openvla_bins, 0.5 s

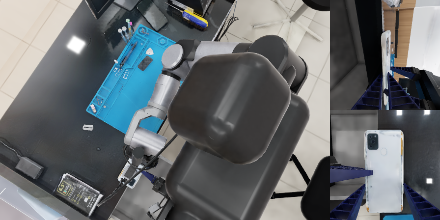R -105 203 1056, -17 45 87, -86 -50 9, 77. L -93 247 1056, -85 -46 26, -15 -26 -95, 12. Camera 1089, 0 -17 -99

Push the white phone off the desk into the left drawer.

129 128 128 128 128 128 216 128 128 128 129 129 128 0
